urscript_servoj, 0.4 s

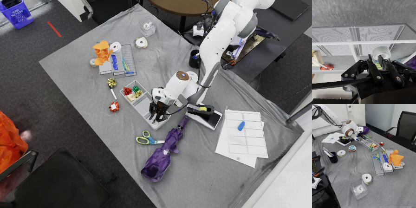R joints 20 64 -14 -82 23 178 -3, 824 77 31, 57 -5 -82, 8 100 0, 27. Camera 1107 418 1129, -30 -33 -89, -74 67 0
servoj([0.3406, 1.1122, -0.2472, -1.4331, 0.4017, 3.1153, -0.0493])
rq_move(177)

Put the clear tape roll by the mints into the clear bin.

servoj([0.3360, 1.1128, -0.2394, -1.4313, 0.4017, 3.1165, -0.0491])
rq_move(175)
